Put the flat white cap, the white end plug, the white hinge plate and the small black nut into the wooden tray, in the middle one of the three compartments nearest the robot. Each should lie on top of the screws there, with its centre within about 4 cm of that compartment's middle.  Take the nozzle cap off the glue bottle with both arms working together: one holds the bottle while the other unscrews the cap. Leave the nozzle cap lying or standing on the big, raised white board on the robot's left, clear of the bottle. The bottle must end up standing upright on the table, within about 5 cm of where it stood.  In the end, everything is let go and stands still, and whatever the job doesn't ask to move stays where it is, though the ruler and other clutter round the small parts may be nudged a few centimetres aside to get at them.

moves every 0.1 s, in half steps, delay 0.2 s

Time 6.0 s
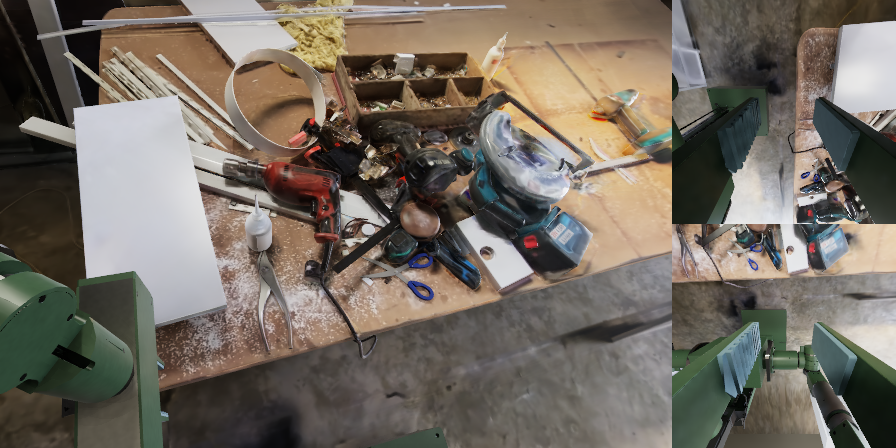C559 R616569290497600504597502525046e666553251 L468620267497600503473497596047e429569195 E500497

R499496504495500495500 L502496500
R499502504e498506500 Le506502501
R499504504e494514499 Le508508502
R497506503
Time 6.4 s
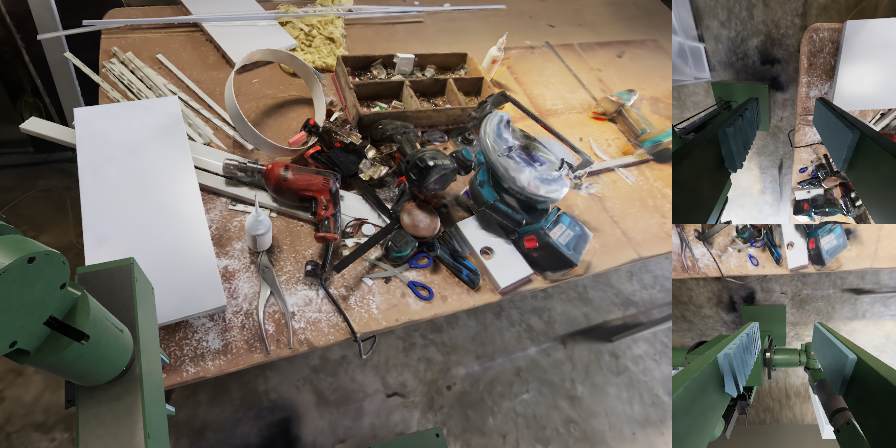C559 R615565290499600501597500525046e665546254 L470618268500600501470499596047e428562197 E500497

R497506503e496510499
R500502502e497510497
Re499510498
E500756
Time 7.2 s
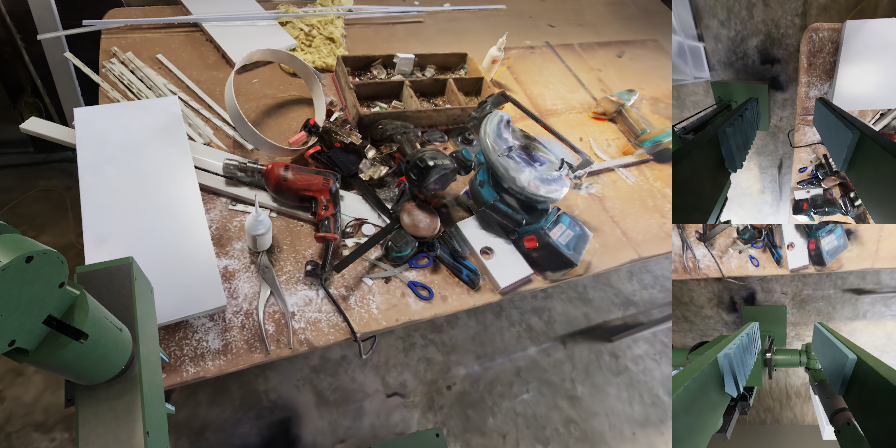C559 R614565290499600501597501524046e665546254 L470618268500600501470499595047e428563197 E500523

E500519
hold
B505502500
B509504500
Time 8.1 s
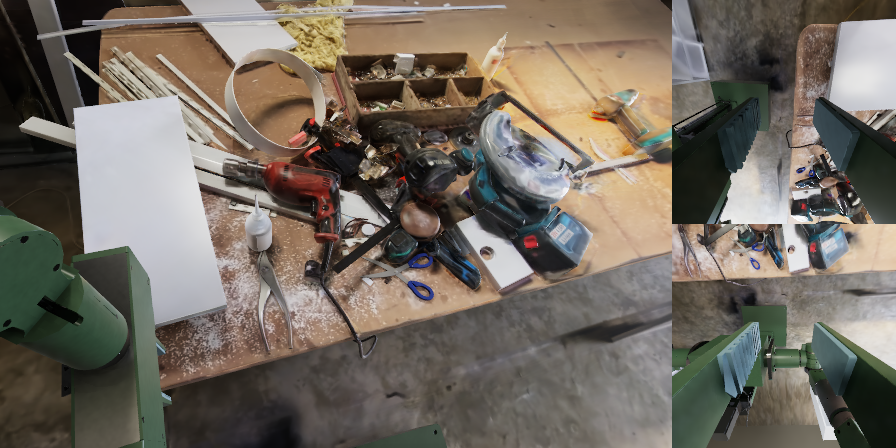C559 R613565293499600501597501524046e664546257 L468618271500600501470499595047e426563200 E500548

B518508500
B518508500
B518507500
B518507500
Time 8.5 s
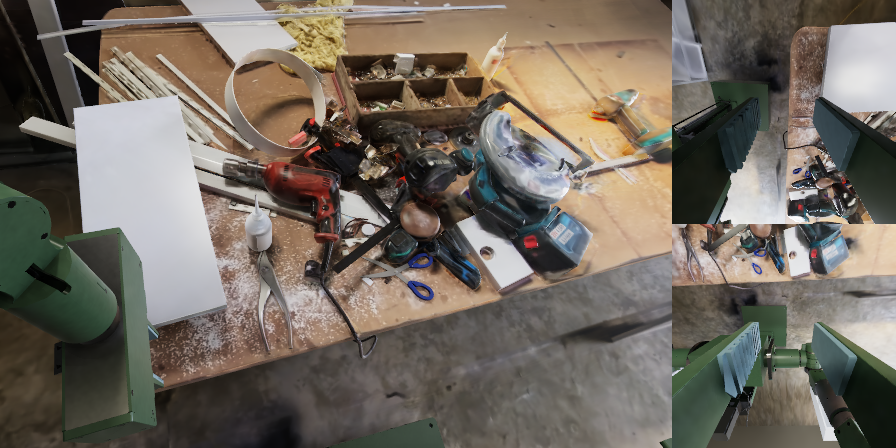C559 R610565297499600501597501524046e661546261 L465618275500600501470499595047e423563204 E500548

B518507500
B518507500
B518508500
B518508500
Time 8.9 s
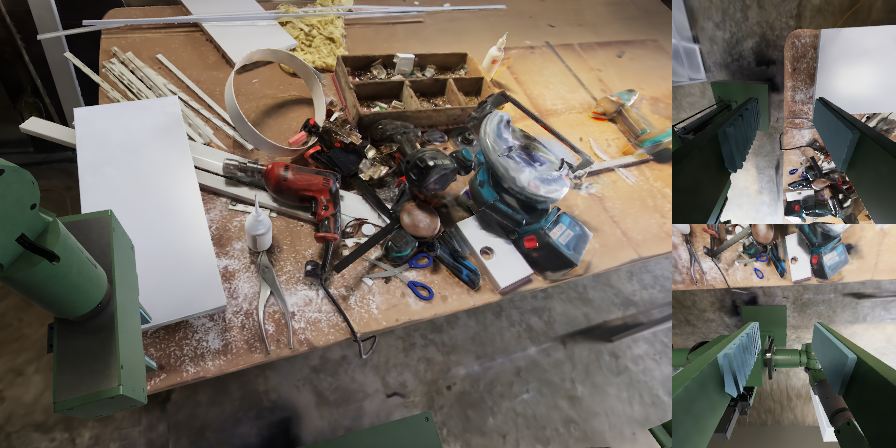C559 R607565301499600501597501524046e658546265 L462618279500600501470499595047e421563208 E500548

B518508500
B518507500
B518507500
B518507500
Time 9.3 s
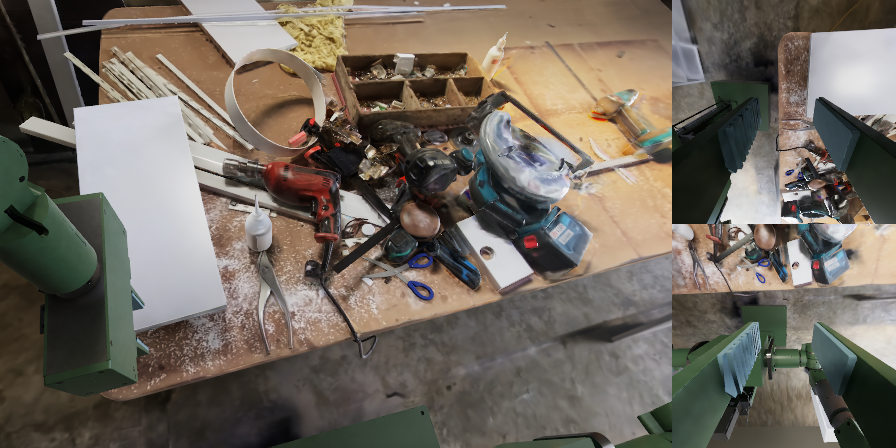C559 R604565305499600501597501524046e655546269 L459618283500600501470499595047e418563213 E500548

B518507500
B518508500
B518508500
B518508500
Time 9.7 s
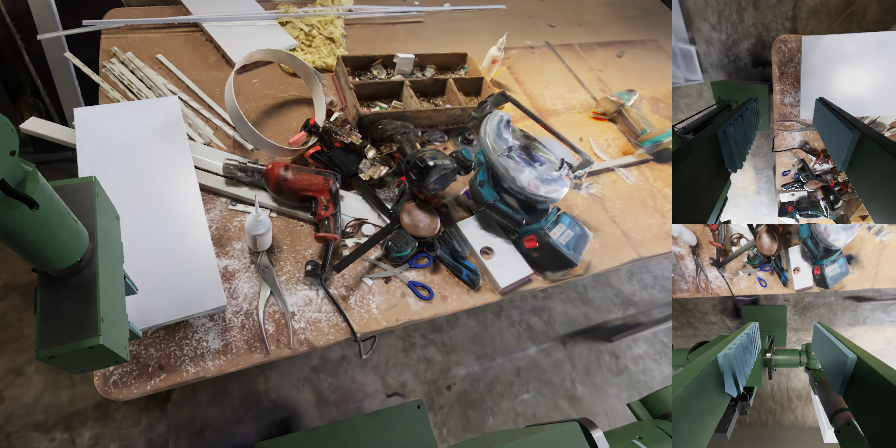C559 R601565310499600501597501524046e652546274 L457618287500600501470499595047e415563217 E500548

B518507500
B518507500
B518507500
B518507500
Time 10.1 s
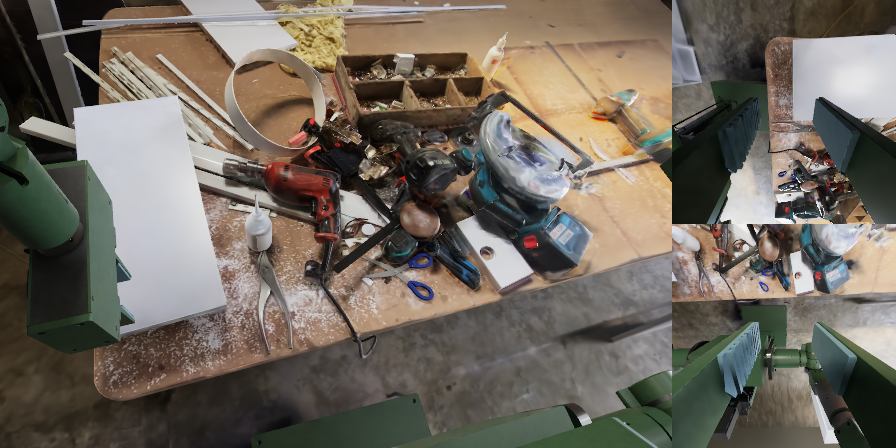C559 R598565314499600501597501524046e649546278 L454618292500600501470499595047e412563221 E500548

B518508500
B518508500
B518508500
B518508500
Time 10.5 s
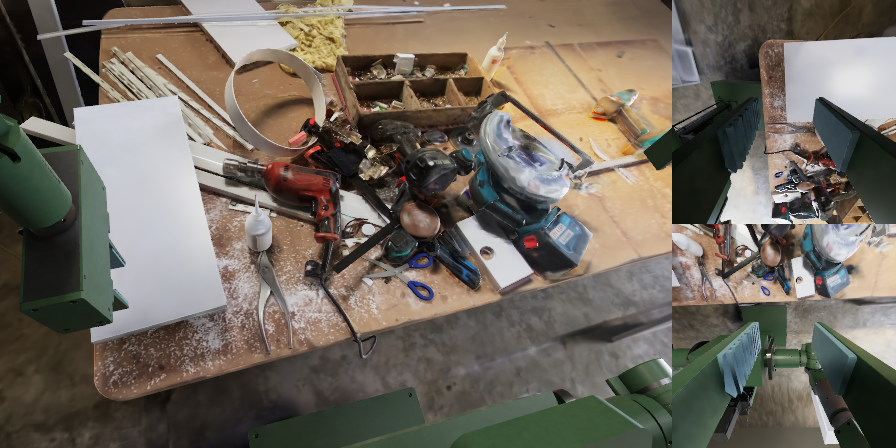C559 R596565318499600501597501524046e647546282 L451618296500600501470499595047e409563225 E500548

B518507500
B518507500
B518507500
B518507500
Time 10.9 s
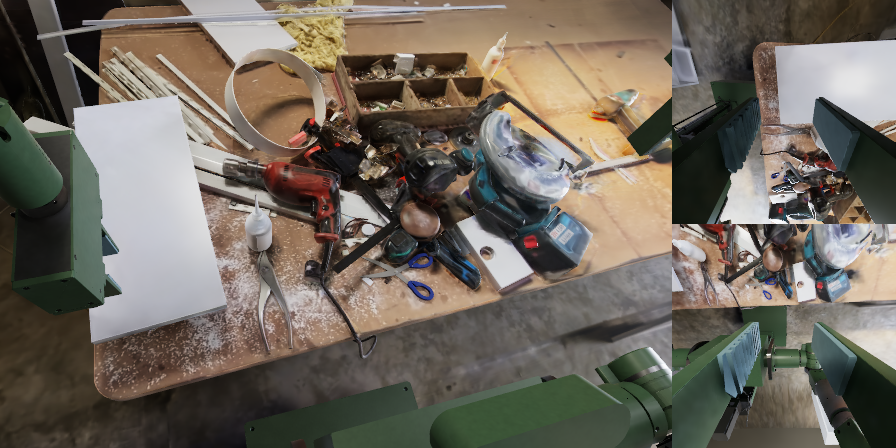C559 R593565322499600501597501524046e644546286 L448618300500600501470499595047e406563229 E500548

B518508500
B518508500
B518508500
B518507500
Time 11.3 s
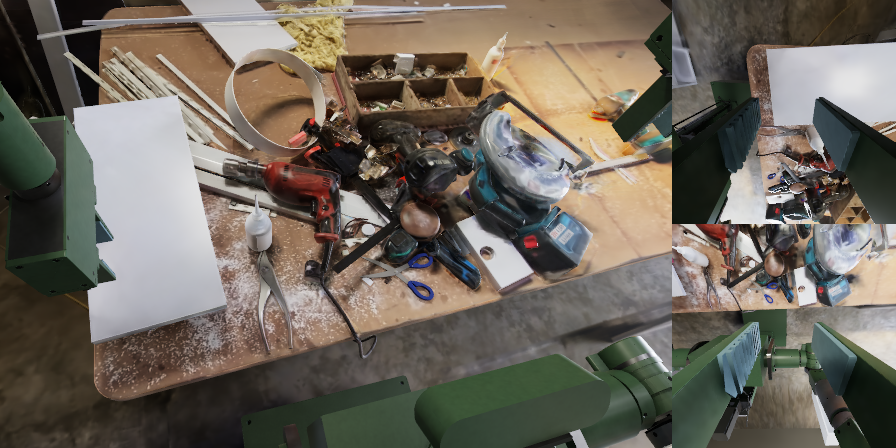C559 R590565327499600501597501524046e641546290 L445618304500600501470499595047e403563234 E500548

B518507500
B518507500
B518507500
B518508500
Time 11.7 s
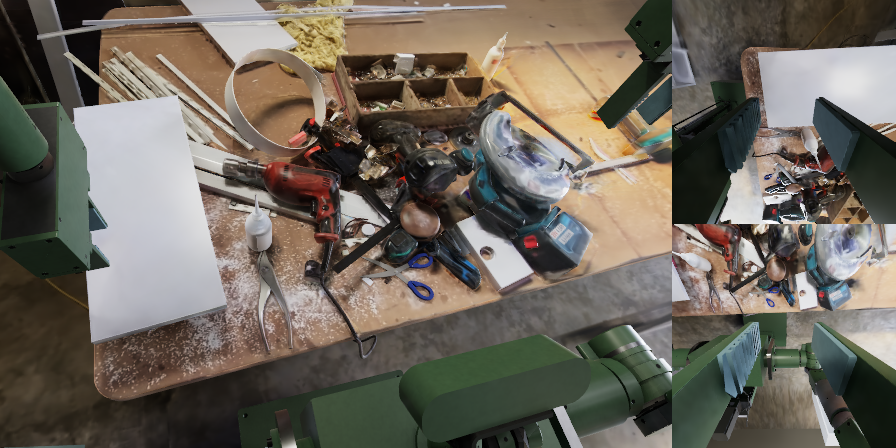C559 R587565331499600501597501524046e638546295 L442618308500600501470499595047e401563238 E500548

B518508500
B518508500
B518507500
B518507500
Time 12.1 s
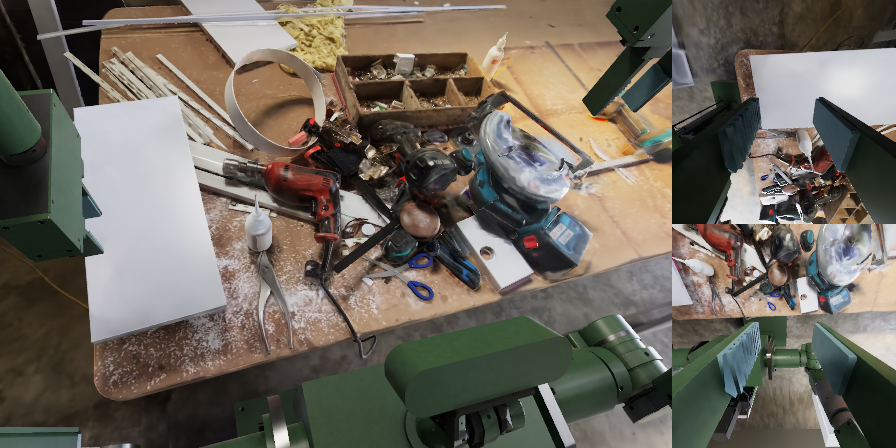C559 R584565335499600501597501524046e635546299 L440618313500600501470499595047e398563242 E500548

B518507500
B518507500
B518508500
B518508500
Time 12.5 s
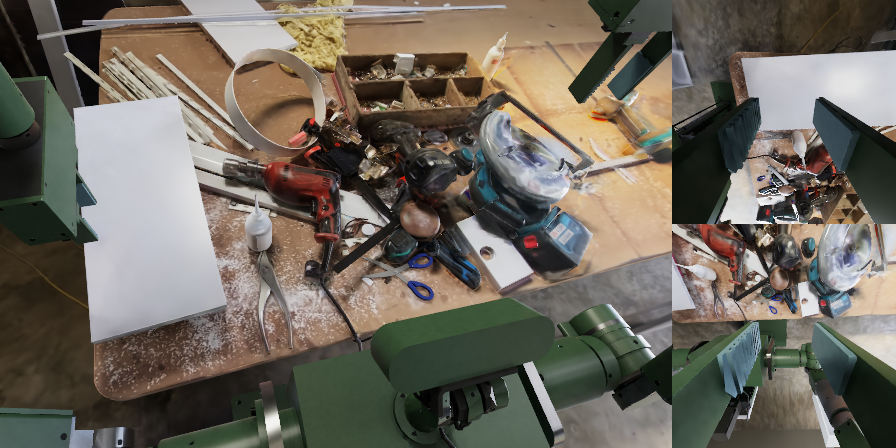C559 R581565339499600501597501524046e632546303 L437618317500600501470499595047e395563246 E500548

B518508500
B518507500
B518507500
B518507500
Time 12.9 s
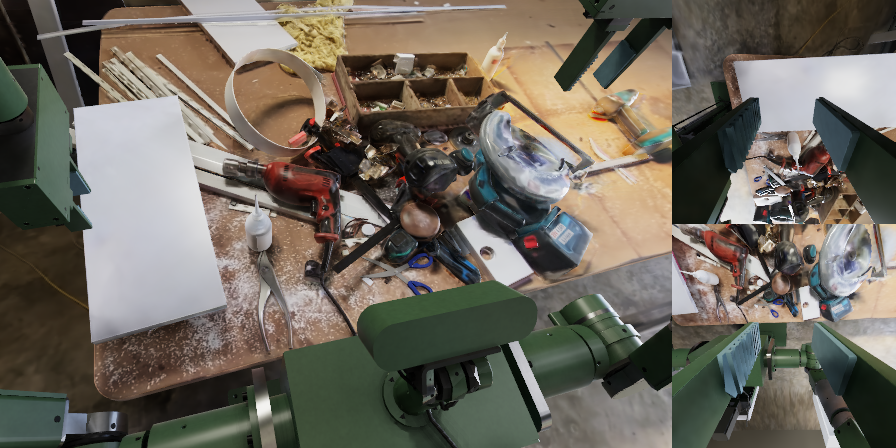C559 R579565343499600501597501524046e630546307 L434618321500600501470499595047e392563251 E500548

B518507500
B518508500
B518508500
B518508500
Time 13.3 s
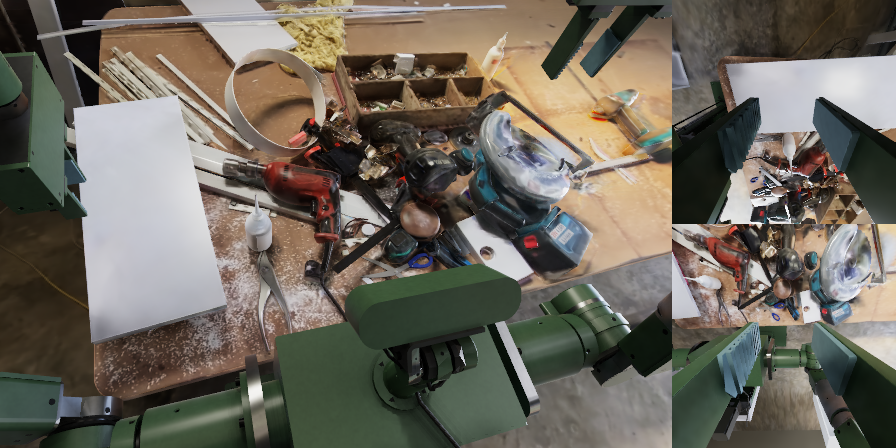C559 R576565348499600501597501524046e627546311 L431618325500600501470499595047e389563255 E500548

B518507500
B518507500
B518507500
B514506500
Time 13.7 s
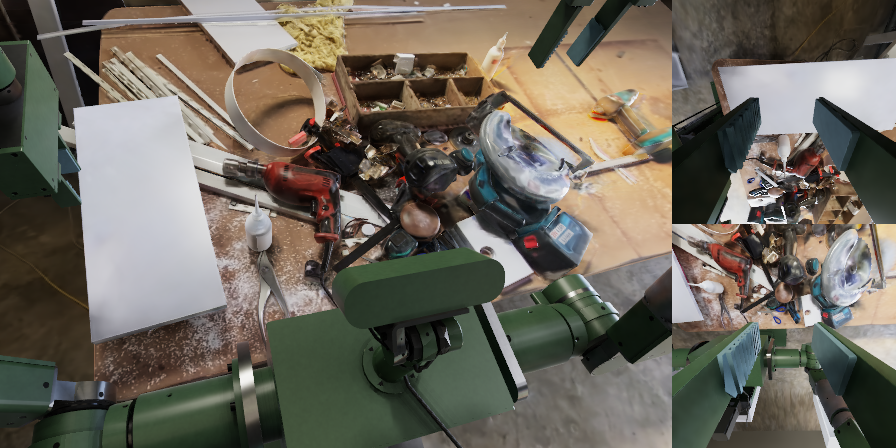C559 R573565352499600501597501524046e624546316 L428618330500600501470499595047e386563259 E500548

B509504500
B505503500
hold
hold
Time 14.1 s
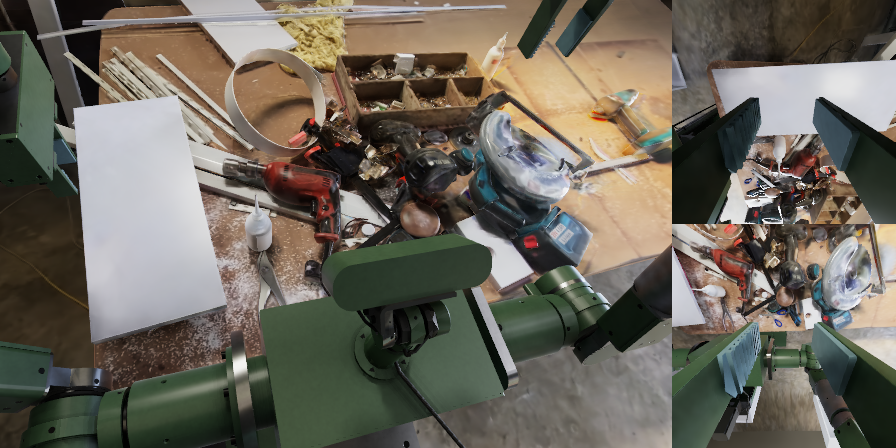C559 R571565355499600501597501524046e622546319 L426618333500600501470499595047e384563262 E500548

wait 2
R497508505e499500504
R487530519497504495500e496504517
R475558535496508491500e493508537
R462588546495512488500e493512552
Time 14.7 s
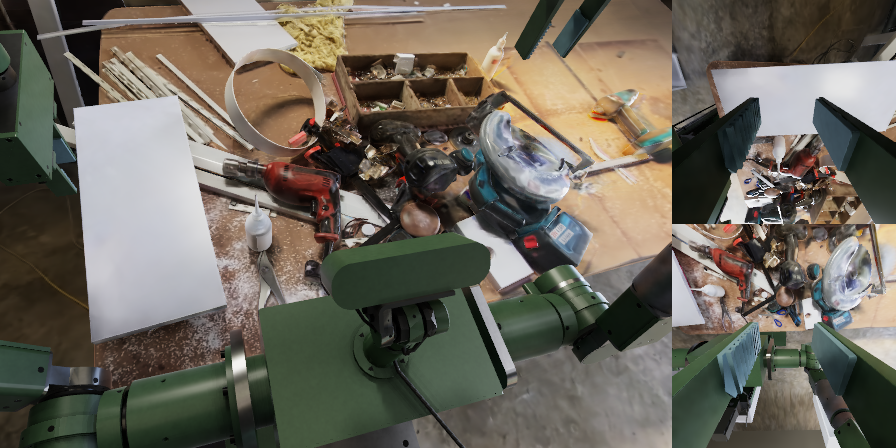C559 R570567356500600500597500524046e621546320 L426618333500600501470499595047e384563262 E500548

R454614550495512486500e490518564
R449638547498510485500e489524576
R448654536500508485500e489530584
R449664524501506488500e488536588
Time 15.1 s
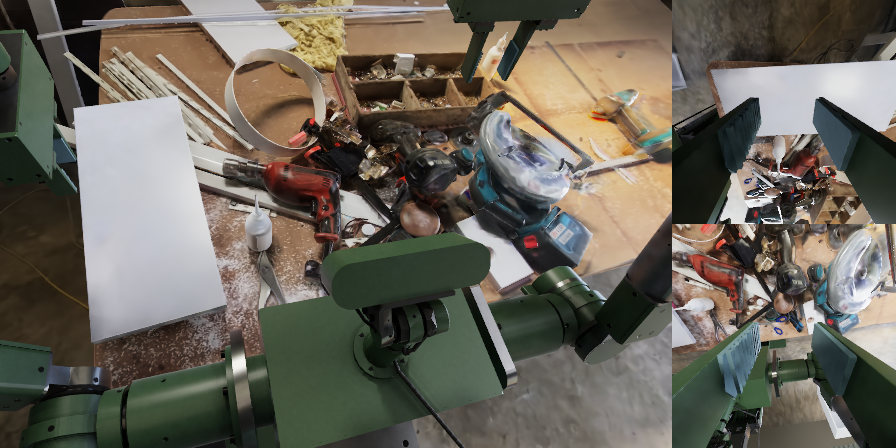C559 R561587366509600497598491515046e619549331 L426618333500600501470499595047e384563263 E500548

R449668506502502492500e488542590
R450668487503496497500e488548590
R454658470504492501500e489552586
R456642454504492507500e490556580
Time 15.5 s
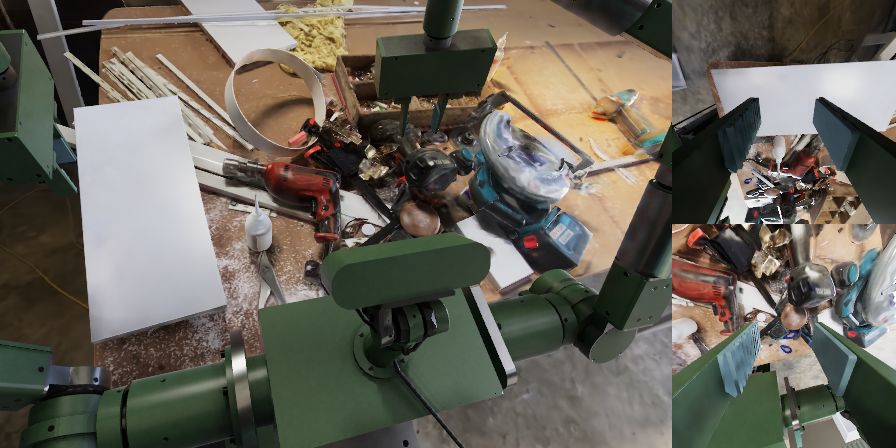C559 R550622370517599499598484511046e617557349 L426618333500600501470499595047e384563263 E500548

R461624443503490513500e492554572
R464604437500490516500e493552562
R471582437498490516500e493548552
R477562443496492516500e494542542
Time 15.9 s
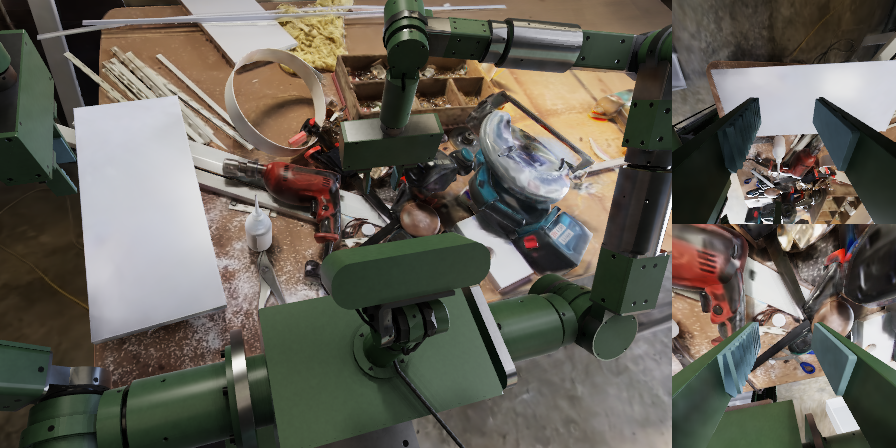C559 R541650360510599503598489516046e615568365 L426618333500600501470499595047e384563263 E500548

R485542455497494512500e497532530
R490522473498496508500e498518518
R497508489e500506506
hold
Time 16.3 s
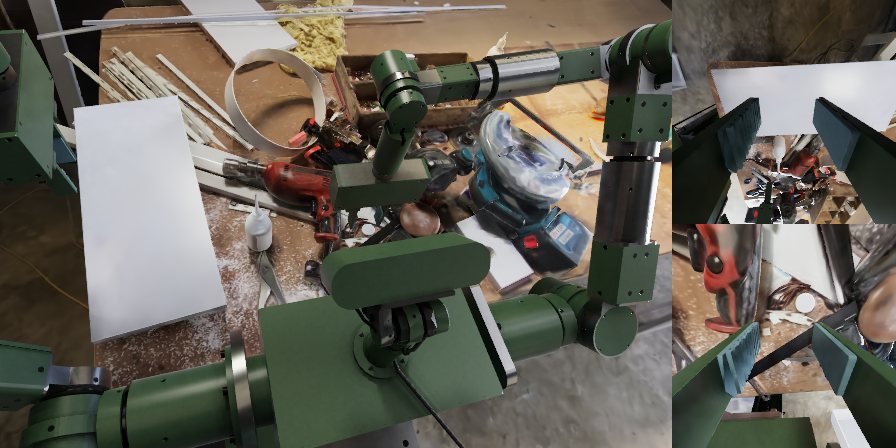C559 R537662349501600501598499521046e614575373 L426618333500600501470499595047e384563263 E500548

hold
hold
hold
R499512504500500500480
R497524505500500500480
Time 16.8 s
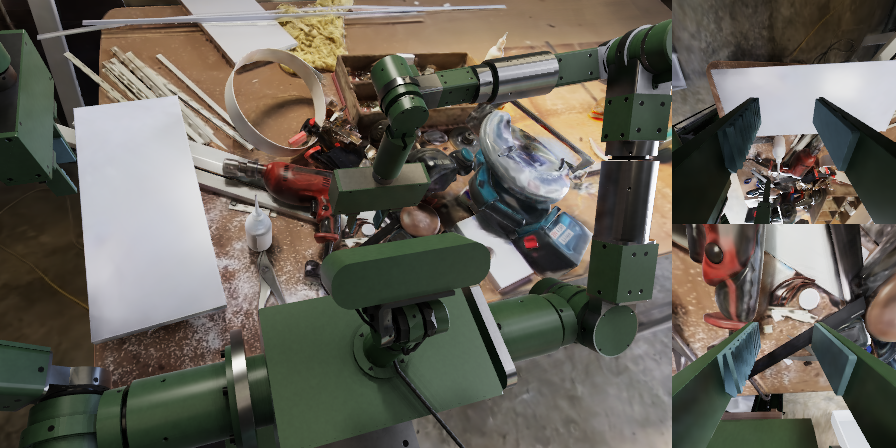C559 R536663348500600501598500521046e614576374 L426618333500600501470499595047e384563263 E500548

R497526503500500500492
R500526502
R500526500
R500528500
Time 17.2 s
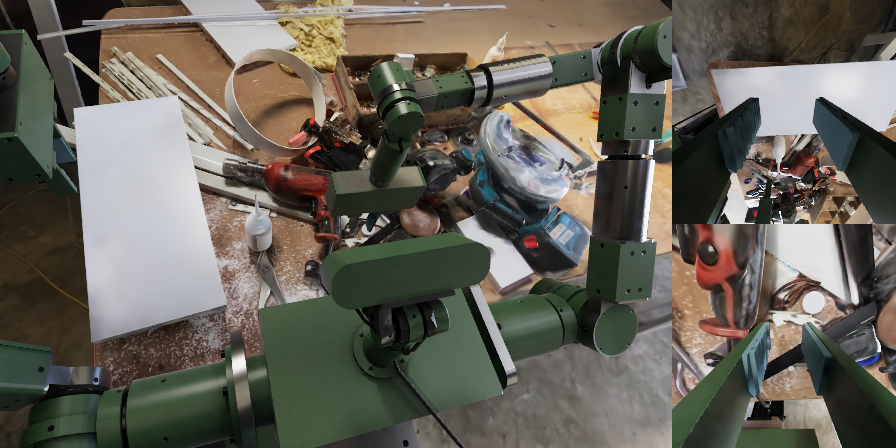C559 R536667349499600501598501521028e613578375 L426618333500600501470499595047e384563263 E500548

R500528500
R500530500
R500522500
R497512489
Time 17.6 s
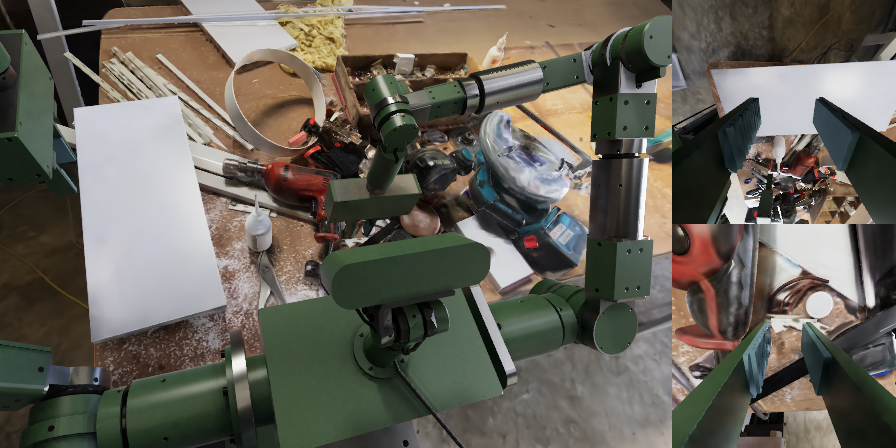C559 R535672350499600501598501521027e611579376 L426618333500600501470499595047e384563263 E500548

R489506479
R487506476
R487506476
R488506474
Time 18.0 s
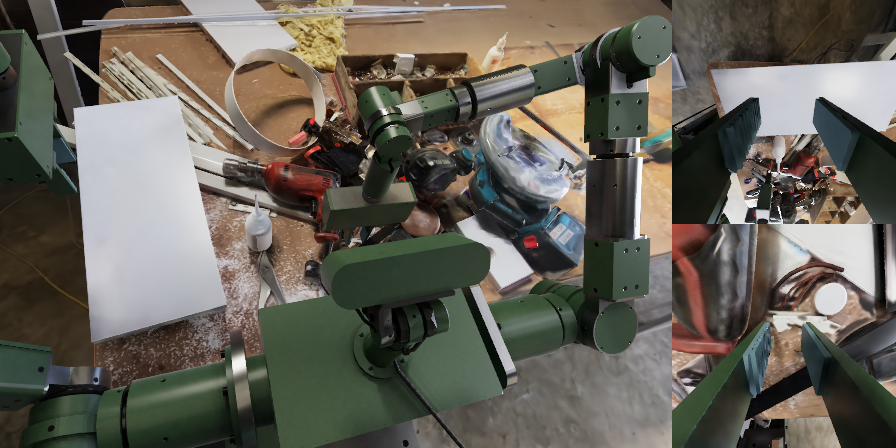C559 R534676347499600501598500521027e608580377 L426618333500600501470499595047e384563263 E500548

R486506474
R490504481
R496510491
R499518498
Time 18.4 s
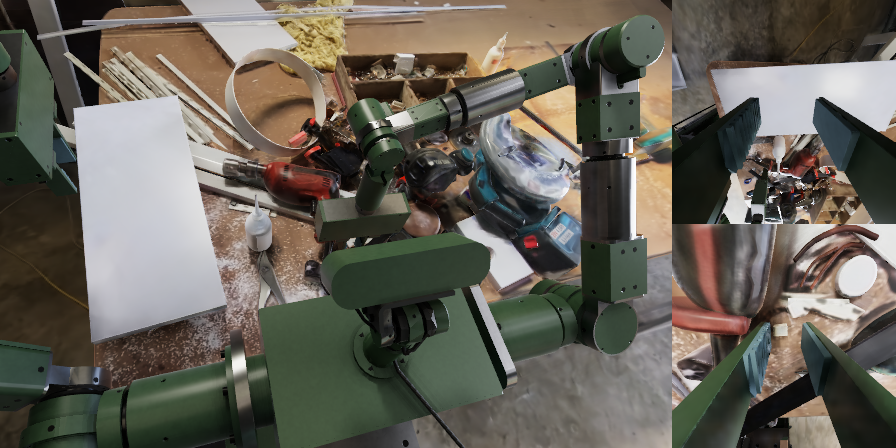C559 R532677342500600501598500521027e604580375 L426618333500600501470499595047e384563263 E500548

R500520500
R500518500
R500514498
R500510498
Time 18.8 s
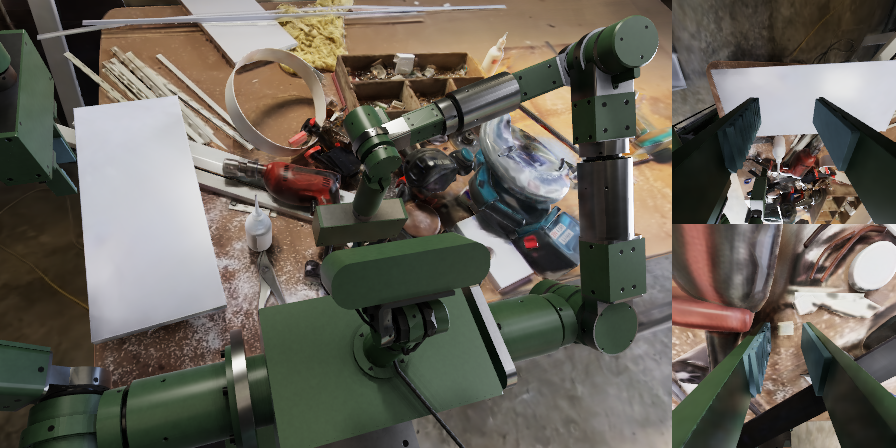C559 R531680341499600501598501521027e602580375 L426618333500600501470499595047e384563263 E500548

R500506500500500500473
R500502500500500500473
R500500500500500500488
R500500500500500500488
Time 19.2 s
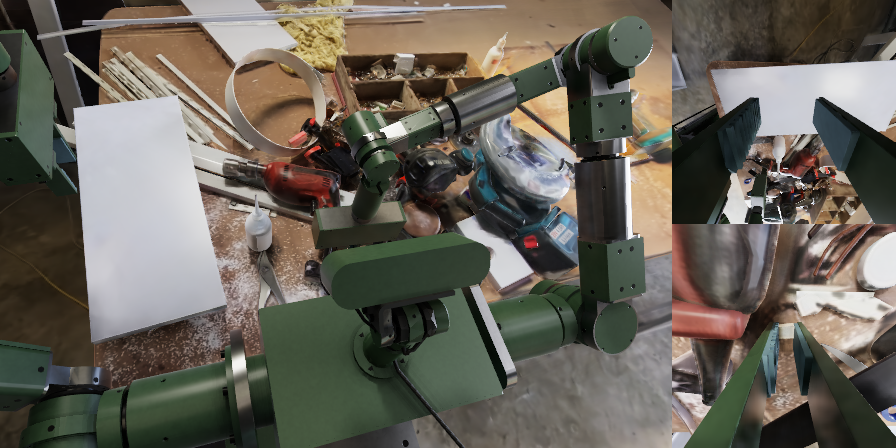C559 R531681341499600501598501521013e602580375 L426618333500600501470499595047e384563263 E500548

R500500500500500500488
R500470500
R500440500
R500426502
R500424500
R500422500
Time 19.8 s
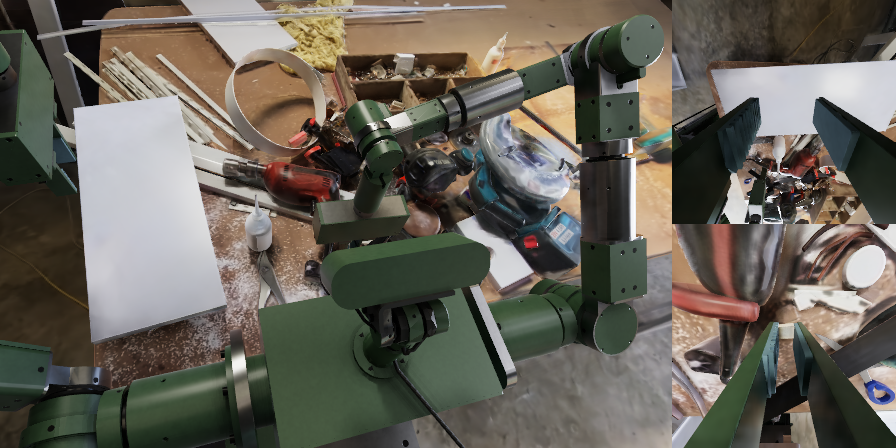C559 R531674341499600500598501521013e604578374 L426618333500600501470499595047e384563263 E500548

R500422500
R500422500
R500422500
R500456500
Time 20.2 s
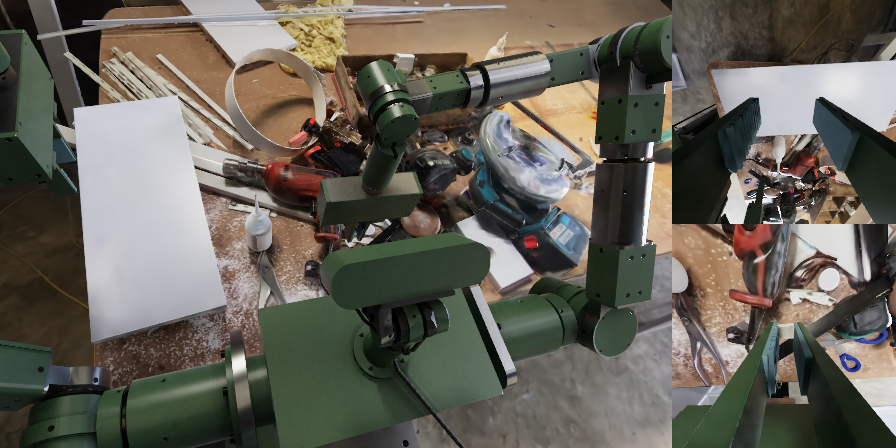C559 R531658341499600500598501521013e608573370 L426618333500600501470499595047e384563263 E500548

R498488500
hold
hold
R499498510e503504505
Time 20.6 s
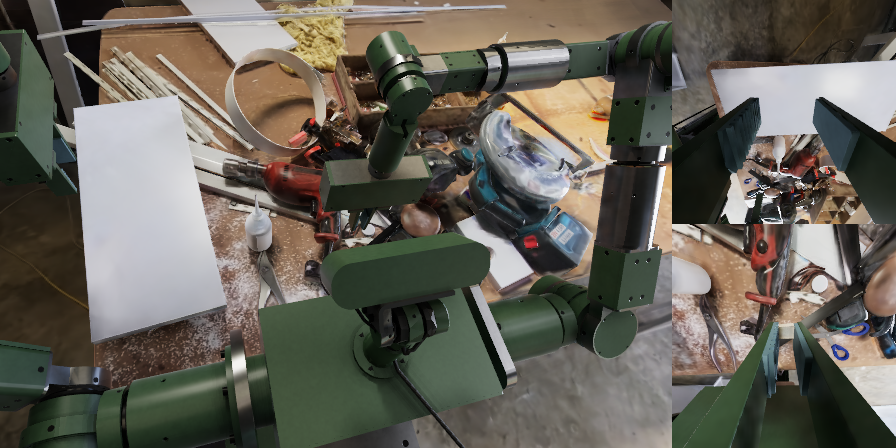C559 R531649341498600501598501521013e610571368 L426618333500600501470499595047e384563263 E500548

R495490538500498502490e512510511
R492480574500498506490e528516521
R496474613501500511490e542524529
R507474644503500511490e555532536
R525478669504502509490e560540540
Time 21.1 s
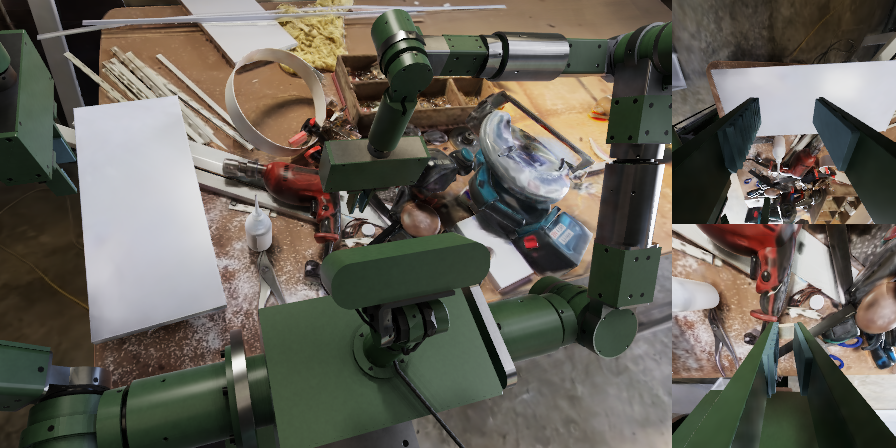C559 R530647352495600501597504523013e613573371 L426618333500600501470499595047e384563263 E500548

R552486688504504507490e566548539
R580498699503506503490e573552539
R607510696502508499490e572554533
R631524684499510496490e573556529
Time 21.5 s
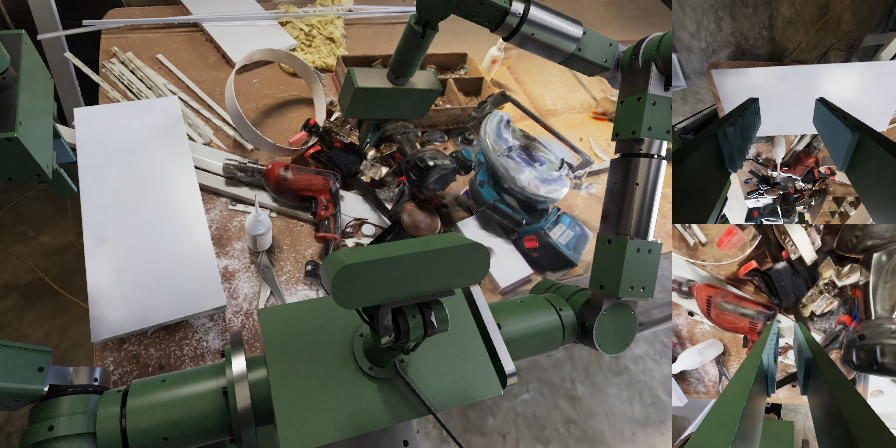C559 R537642389489599505597509523013e626582379 L426618333500600501470499595047e384563263 E500548

R647538663497510495490e571554522
R655546638496510493490e566552517
R650548610494510490490e557546512
R630544580494508492490e546538507
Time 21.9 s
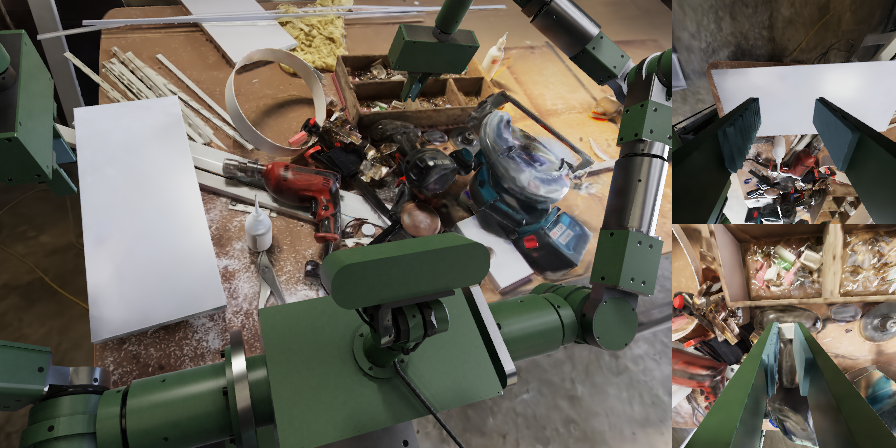C559 R565648426493600505598506518013e641593384 L426618333500600501470499595047e384563263 E500548

R602534553493506494490e534528504
R561520528495504495490e518516502
R522510510e506506501
R504502501
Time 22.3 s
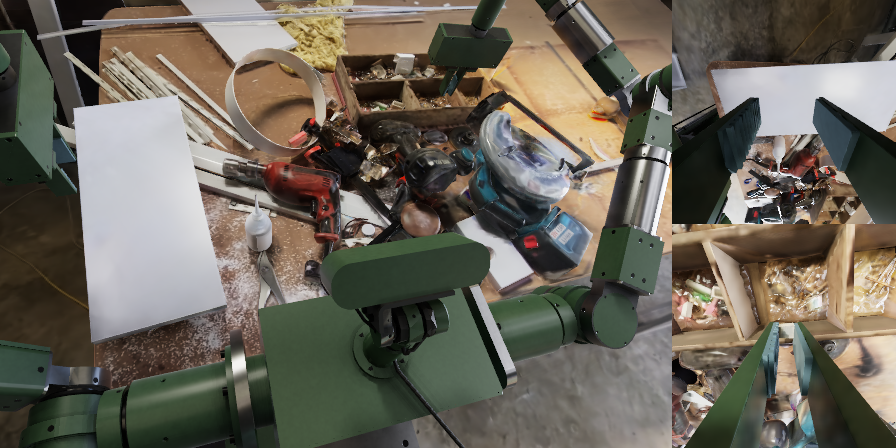C559 R590655442499600501599501512013e650600386 L426618333500600501470499595047e384563263 E500548

hold
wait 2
R500512500500492500490
R498524501500486500490
R499530504500486500490
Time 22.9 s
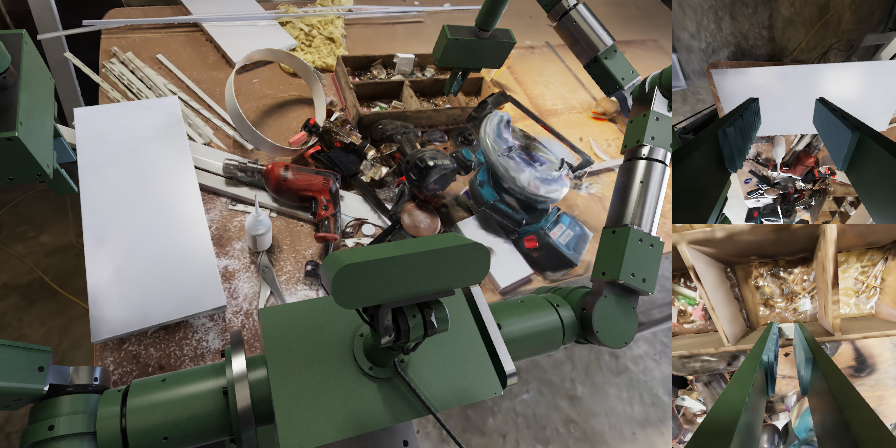C559 R592657442500600501599500513013e650601386 L426618333500600501470499596047e384563263 E500548

R500518502500492500490
R500518500
R500524500
R500528500
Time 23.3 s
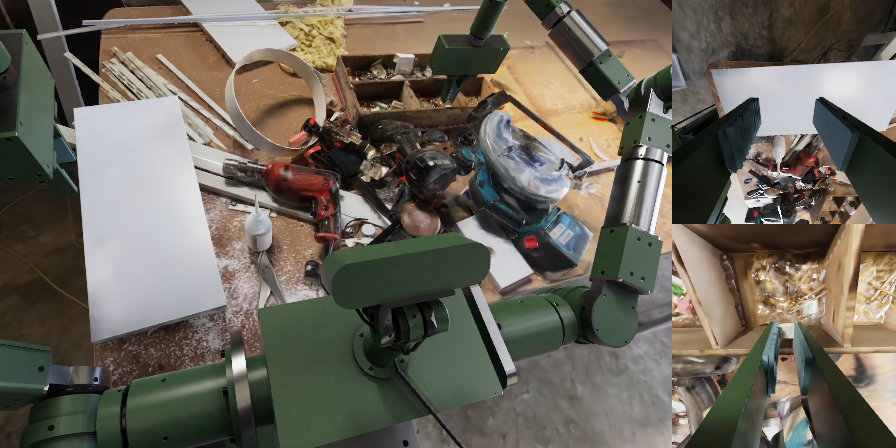C559 R591661442500600500598500521013e651603387 L426618333500600501470499596047e384563263 E500548

R502530500
R502530500
R500528500
R500528500
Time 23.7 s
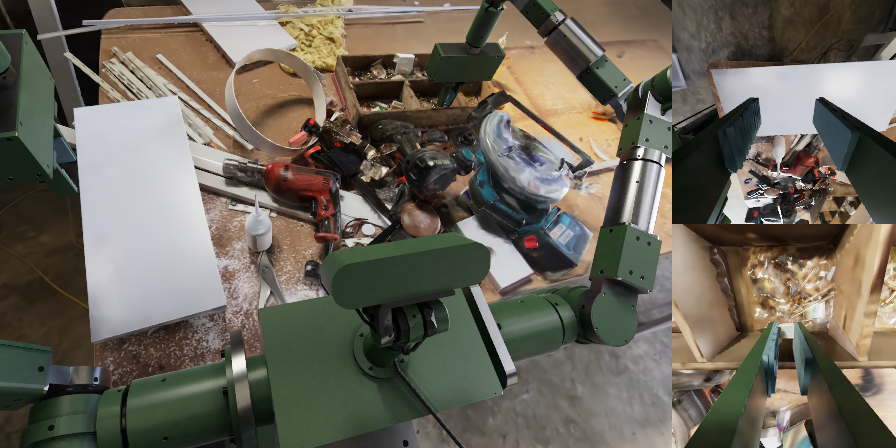C559 R591667442500600500598500521013e652605387 L426618333500600501470499596047e384563263 E500548

R502518500
R502514499
R500516500
R500510500500500500514
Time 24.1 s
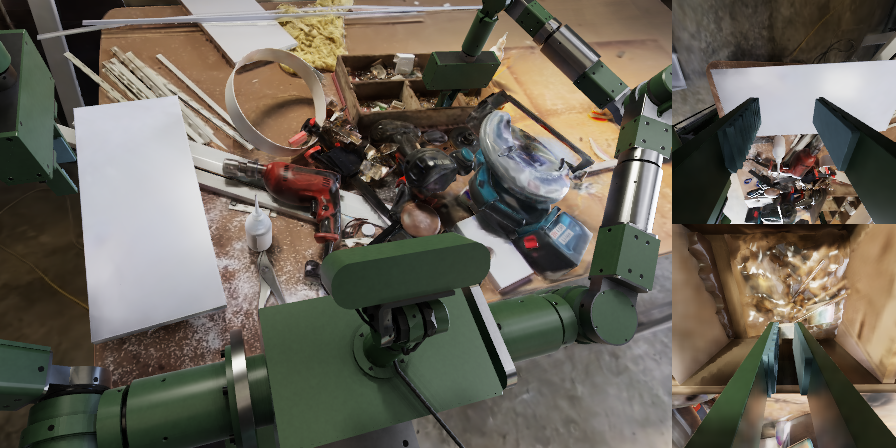C559 R591672442500600500598500521013e653607388 L426618333500600501470499596047e384563263 E500548

R500502500500500500511
hold
hold
hold
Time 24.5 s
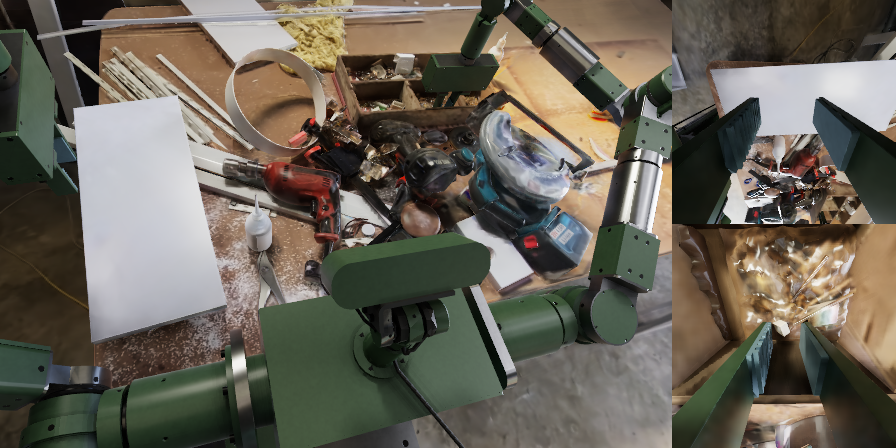C559 R592673442500600500598500521025e654608388 L426618333500600501470499596047e384563263 E500548

hold
R500482500
R500462500
R500426500
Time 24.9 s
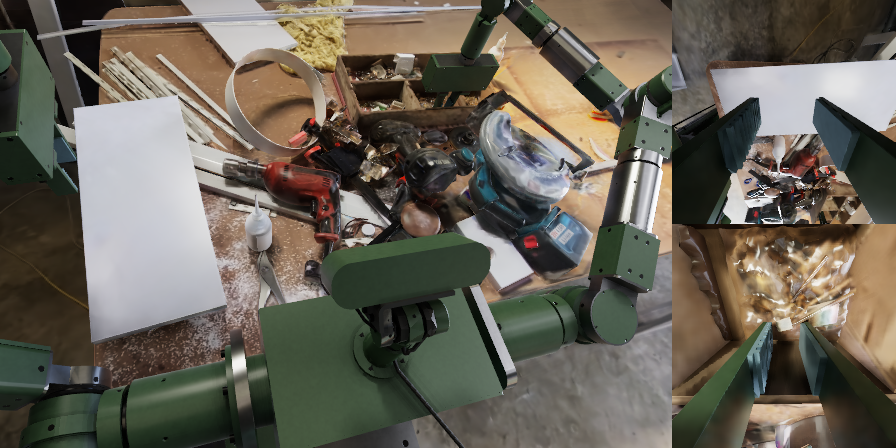C559 R592673442500600500598500521024e653607388 L426618333500600501470499596047e384563263 E500548

R498400500
R498408500501516502508
R498426500500532500508
R498432500500536500512
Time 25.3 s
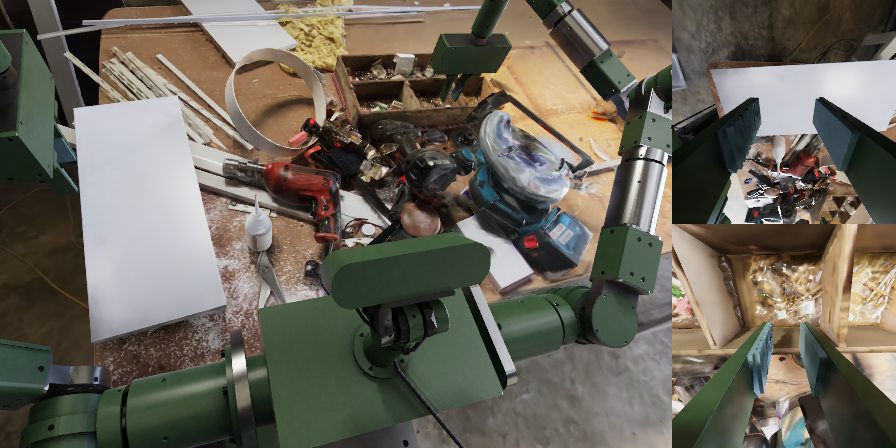C559 R592658442500600500598500518026e650602386 L426618333500600501470499596047e384563263 E500548

R496434499500536500509
R498460500500520500500
R498488500
hold
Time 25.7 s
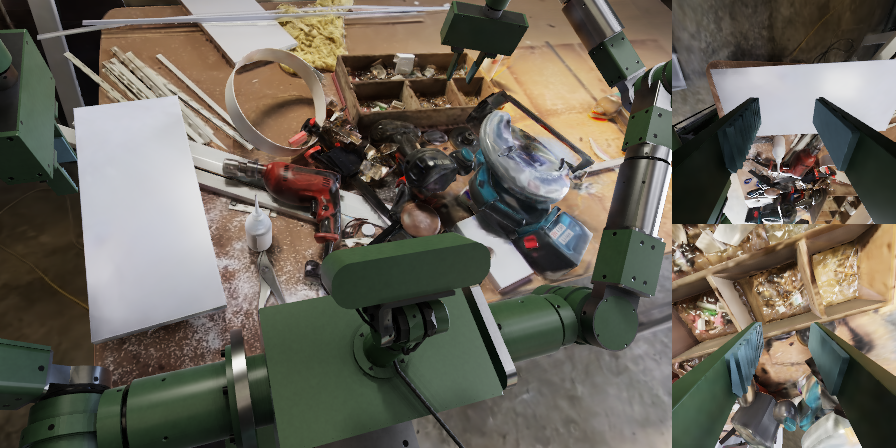C559 R592644442500600501600500493041e646596384 L426618333500600501471499596047e384563263 E500548

hold
hold
R488500497502496500500e498498500
R461500484504490501500e492494498
R425498461506482501500e484486496
